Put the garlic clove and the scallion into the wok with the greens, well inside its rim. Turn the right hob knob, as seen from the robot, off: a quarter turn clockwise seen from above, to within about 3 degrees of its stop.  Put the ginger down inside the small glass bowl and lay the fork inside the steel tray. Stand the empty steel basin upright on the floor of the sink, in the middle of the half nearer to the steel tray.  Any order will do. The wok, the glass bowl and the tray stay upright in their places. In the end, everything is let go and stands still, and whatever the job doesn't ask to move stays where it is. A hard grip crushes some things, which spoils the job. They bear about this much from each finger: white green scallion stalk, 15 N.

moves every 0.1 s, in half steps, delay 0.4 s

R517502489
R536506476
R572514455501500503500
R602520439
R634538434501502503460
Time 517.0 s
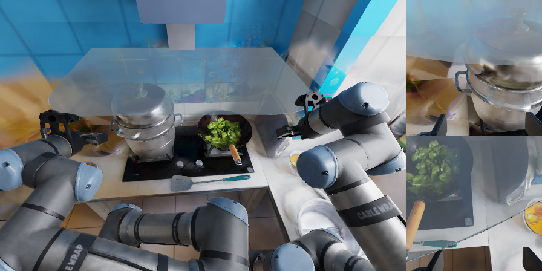C547 R582622364497589545600501504087 L402616362498554584600502501088

R657552433498502504460
R670574447495506502460
R678592463490508501490
R679608481486510501471
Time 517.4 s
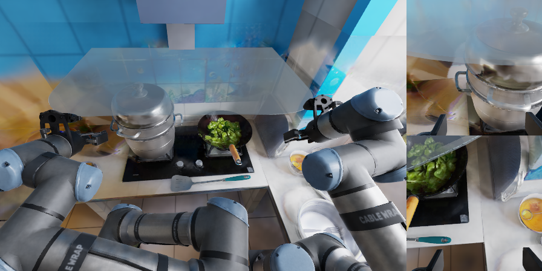C547 R591624359497589545600502504087 L402616362498554584600502501088

R678618495484510500487
R677626501482512499500
R677628506482512499500
R678630508480512498500
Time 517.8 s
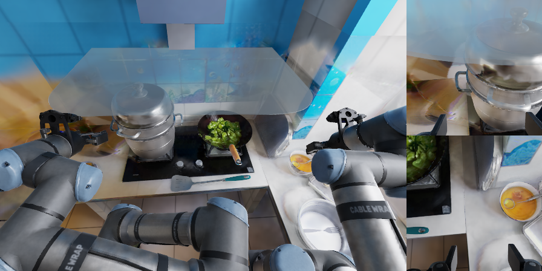C547 R614634353498591542600502500047 L402616362498554584600502501088

R677632510479512500500
R676632512479512500500
R678630513480512498500
R670636518479512500500
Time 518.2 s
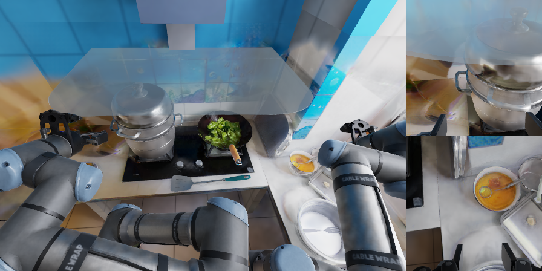C547 R633648354500593536600502496047 L402616362498554584600502501088

R662644525478510499500
R639658537475508500500
R619668549472508501500
R589668558472504501500
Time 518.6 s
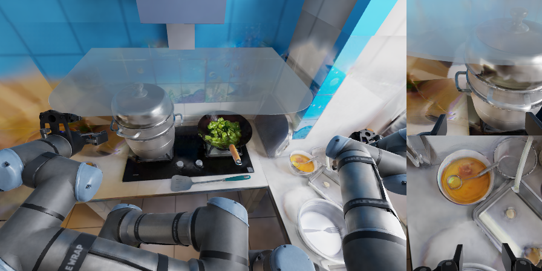C547 R654664355501596527600501491047 L402616362498554584600502501088

R564662562471504503500
R543638555476502503500
R528614549480500503500
R518576535487500502500
